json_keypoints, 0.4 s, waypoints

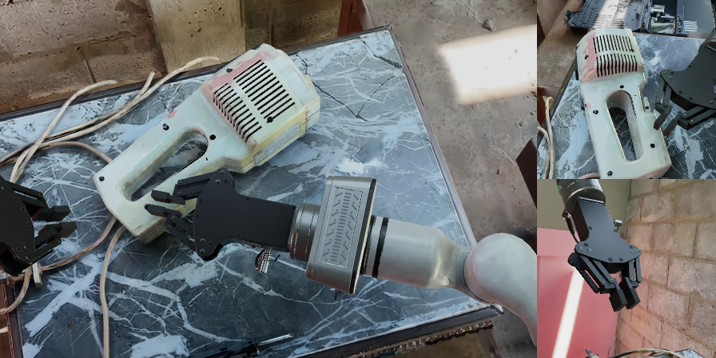R 396 56 87, 48 87 -10, 88 -47 11, 10. L 387 148 129, 13 -66 -74, -98 -19 0, 13. Camera 119 21 790, 36 -10 -93, -26 -96 0
{"right": {"points": [338.5, -48.1, 99.8, 383.1, 63.4, 85.7, 409.2, 49.4, 89.0]}, "left": {"points": [372.1, 227.1, 217.7, 371.2, 145.2, 128.5, 403.3, 151.3, 128.6]}}

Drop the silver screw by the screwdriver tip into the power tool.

{"right": {"points": [338.9, -64.7, 140.7, 380.1, 41.3, 99.7, 406.1, 28.3, 102.7]}, "left": {"points": [372.3, 227.1, 218.6, 372.0, 145.8, 128.9, 403.3, 151.9, 129.0]}}
